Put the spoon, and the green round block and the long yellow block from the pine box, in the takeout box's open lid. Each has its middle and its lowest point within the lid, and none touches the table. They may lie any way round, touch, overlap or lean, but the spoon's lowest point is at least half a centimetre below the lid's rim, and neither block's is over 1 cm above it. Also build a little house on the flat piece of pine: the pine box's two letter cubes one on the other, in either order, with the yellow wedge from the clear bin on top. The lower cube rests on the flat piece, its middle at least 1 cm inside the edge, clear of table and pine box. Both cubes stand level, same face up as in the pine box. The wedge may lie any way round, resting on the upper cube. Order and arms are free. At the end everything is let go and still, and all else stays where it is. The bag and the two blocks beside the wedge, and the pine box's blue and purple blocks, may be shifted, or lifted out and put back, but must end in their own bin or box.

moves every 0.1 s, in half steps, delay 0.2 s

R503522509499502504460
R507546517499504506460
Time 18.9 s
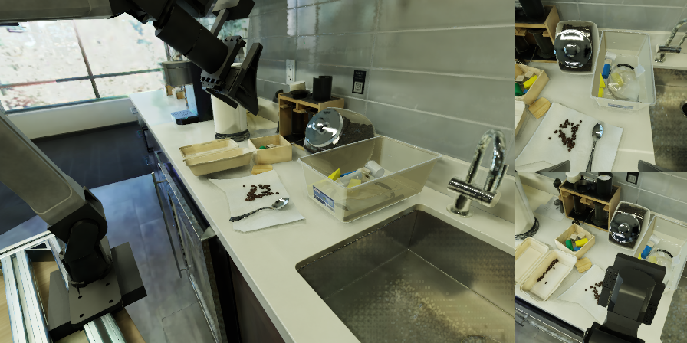C527 R490531385564564544556500417075

R507594530496510513471
R500650535490514525493
R489686529484520532506
R483688517484524532500
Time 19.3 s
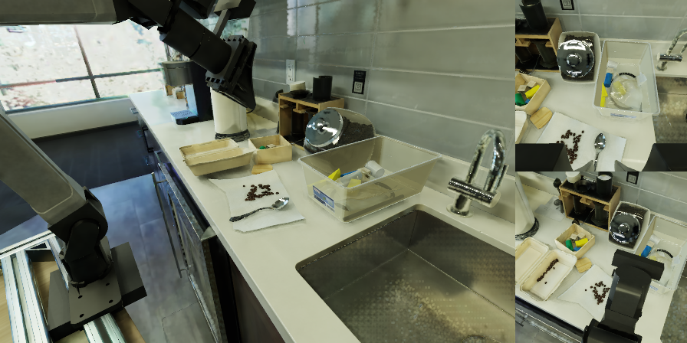C527 R492533390566560545556502417028

R474676508485526526500
R469670501486526524500
R461658491484524522500
R458646485484522520500
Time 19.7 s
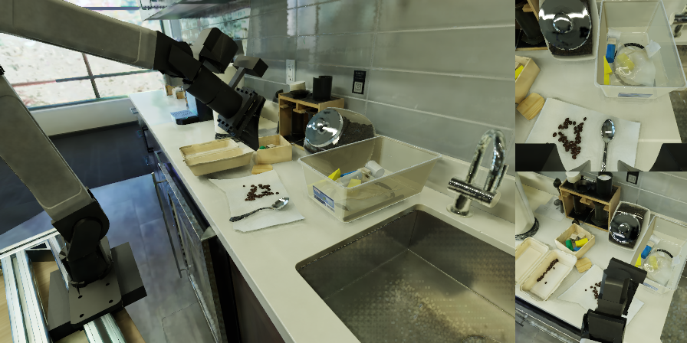C527 R492558396562569537548504413029

R463612480485518514500
R467586478488516510500
R477558480490512509500
R481544481491508507500
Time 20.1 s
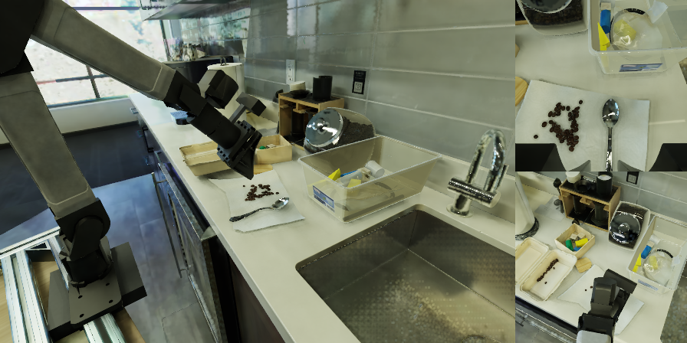C527 R487575397560574529541503409029

R483538481491504507500
R483538483491502507500
R481538483490502509500
R481538483490502509500
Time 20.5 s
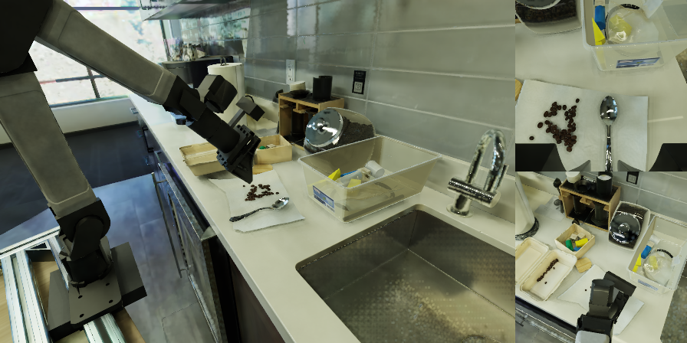C527 R487577396561574527538503407029

R482532485491502507500
R490520490495500505500
R495508495
R498504498
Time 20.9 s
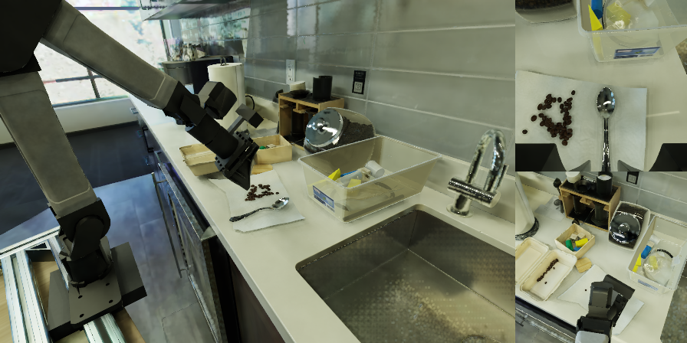C527 R485581395559577524537501407029

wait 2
R508510501
R515518505500502500500
R530534513503500496500
R543542520505500495500
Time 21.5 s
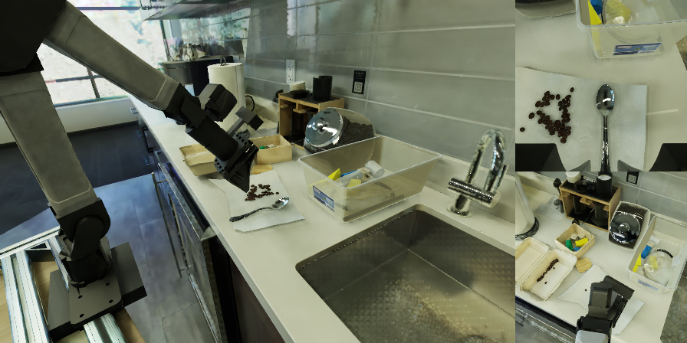C527 R485583394558578523537500407029

R545552512503500496500
R542558505502500498500
R530550503500498500500
R518544499
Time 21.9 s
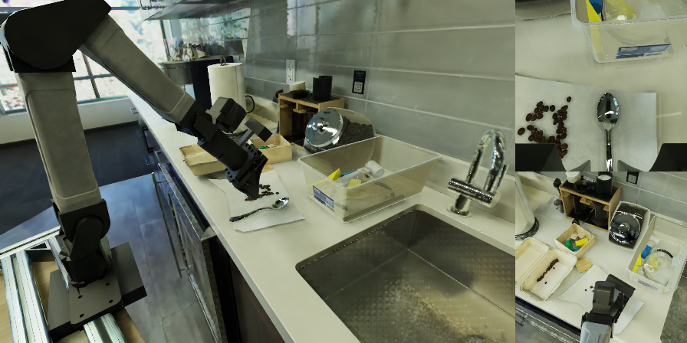C527 R491591397561576524535501406029

R508532499497496504500
R504524499497496504500
R504514499
R506506501
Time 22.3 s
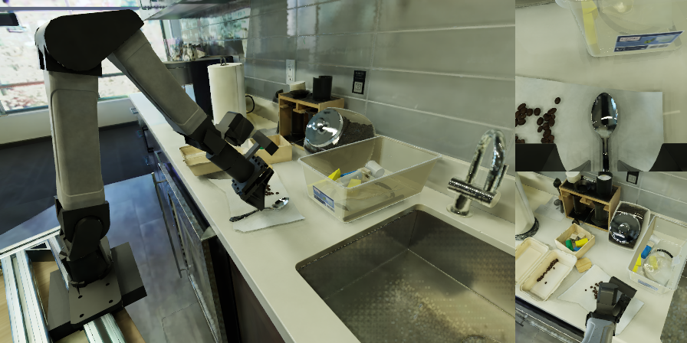C527 R493599397560577522535500406029

R508500501
R508500501
R508500501
R508498501
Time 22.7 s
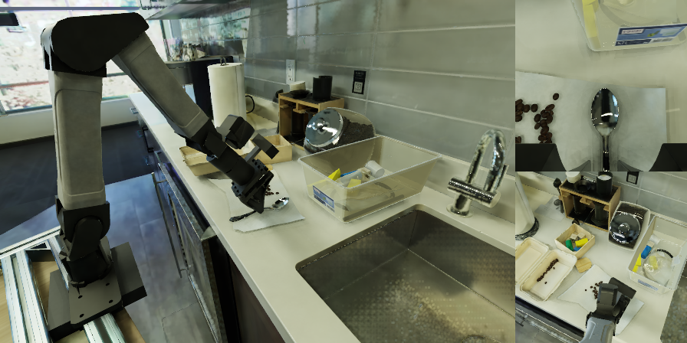C527 R493600397559578522535500406029

R508498501
R506498501
hold
hold
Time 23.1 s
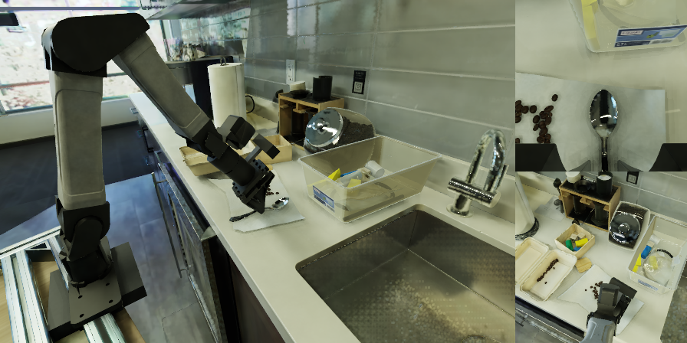C527 R493600397559577522535500407029

hold
hold
R500498500500500500470
R500498500500500500471
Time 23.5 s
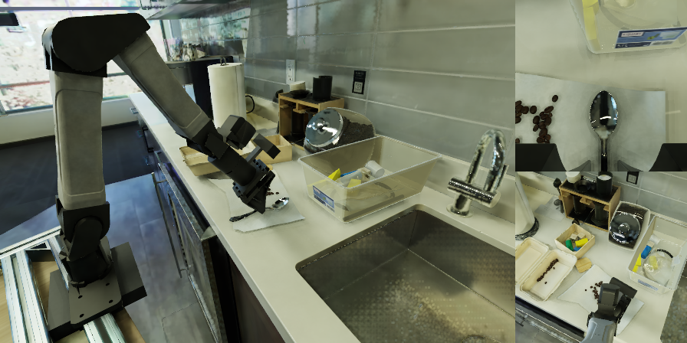C527 R494600397559577523536500407029

R500498500500500500485
R500498500500500500495
R500500500500500500495
R500500500500500500495
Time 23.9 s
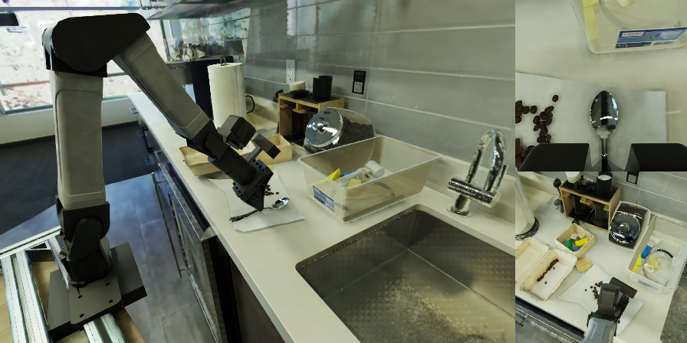C527 R494600397559577523536500407005

R507478507505500497495
R512456512508500491495
R523412520517500481495
R531368530527500472495
R531348544530498469495
R526356551527498472495
R522382575521496481495
R522390597521494485495
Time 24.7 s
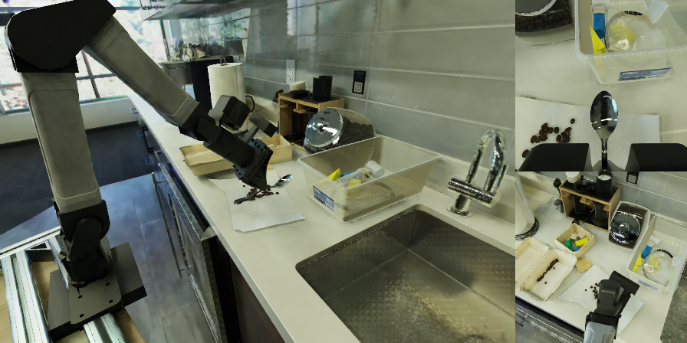C527 R497585400567567531537506407005

R517404629518492489495
R511428642515492496495
R498458646508492501495
R490470642508494503495
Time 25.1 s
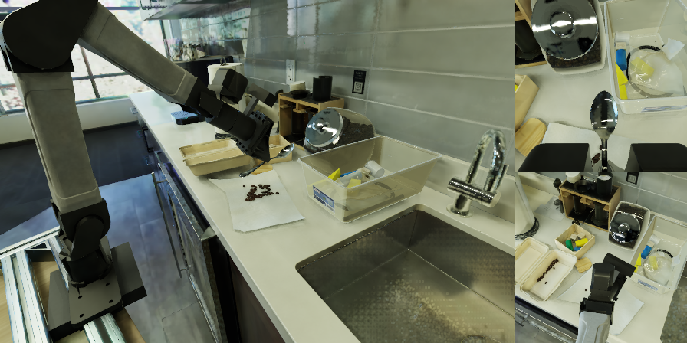C527 R500571415569561540543511410005

R482470643508494503495
R477466646510496502495
R467470645510496502495
R458476643508496501495
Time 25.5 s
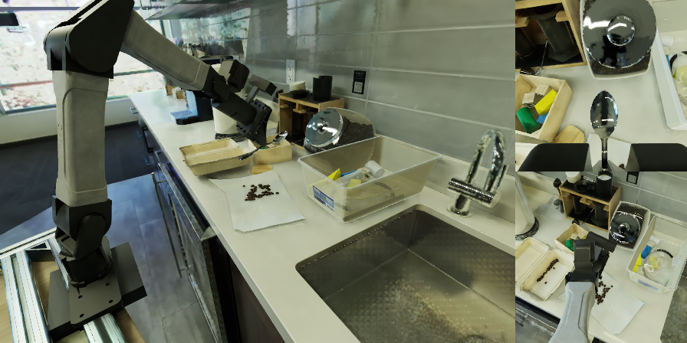C527 R498570437562564545549513414005

R446482637508494503495
R441486634508494503495
R432490626508496503495
R424494623508496501495
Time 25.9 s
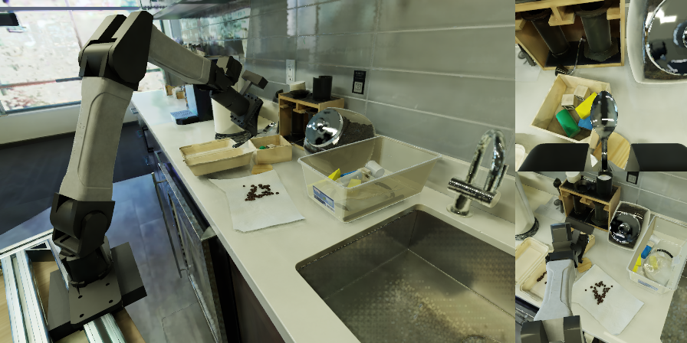C527 R490569459557566549555515418005

R413500617508496501495
R406504612508496503495
R398508600508496503495
R395510596508496503495
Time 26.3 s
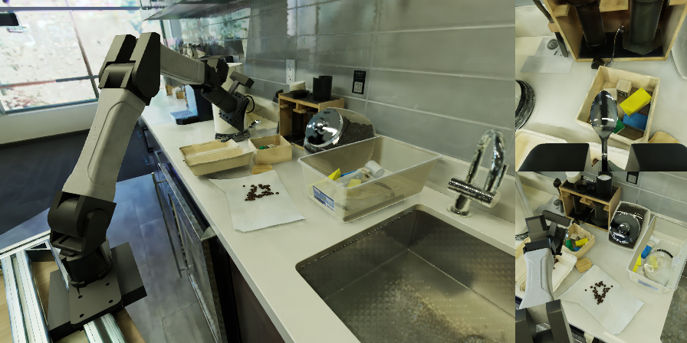C527 R477572478552567553560516421005

R388512585506496503495
R383516580508496503495
R386522564506496503495
R390528552506496503495
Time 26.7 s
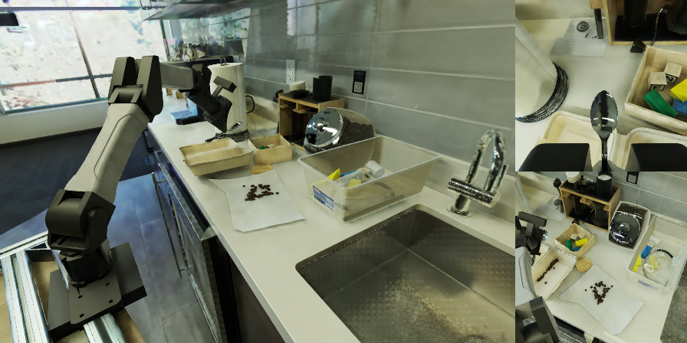C527 R460577492546569556564517425005

R426534532502500500495
R459540515498504500495
R485530506498506500495
R497518506500508498495
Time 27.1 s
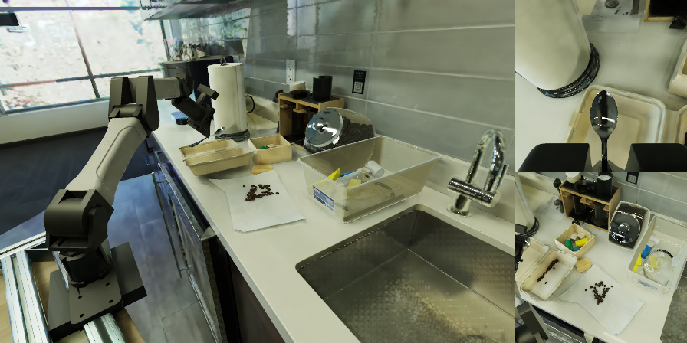C527 R443584499541571557568518429005

R501500506502506498495
R501490508507506497495
R501486508507506497495
R499488504504506499495
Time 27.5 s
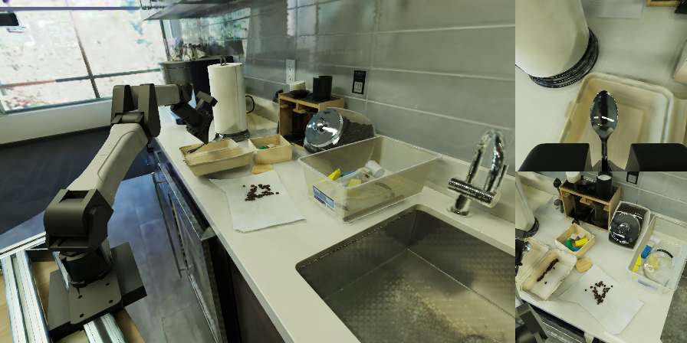C527 R441589499541572555568516428005

R498486502502506498495
R498484502504504499495
R498482510507504497495
R499490504
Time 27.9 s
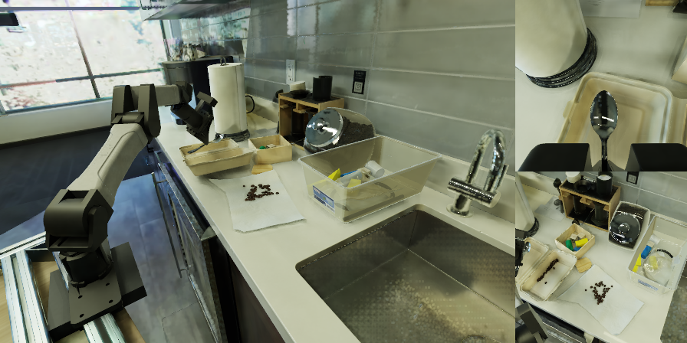C527 R442589499542572555567516427005

R500490500
R500490502
R500490502
R498492502
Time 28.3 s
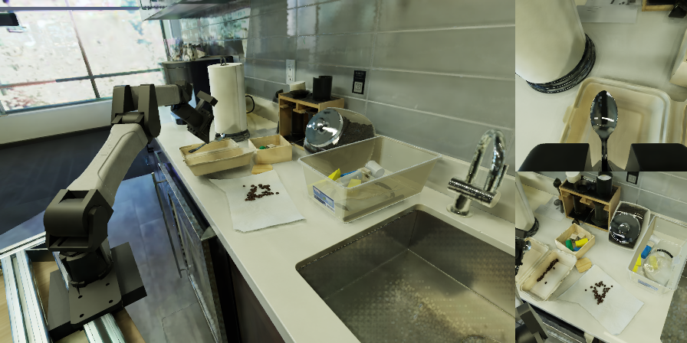C527 R442589499544571555566516426005

R498492502
R498492502
R498492502
R498492502
R498492502
R498492502
R498492502
R498492502
R498492502
R500492502
R500492502
R500492502
R498496502
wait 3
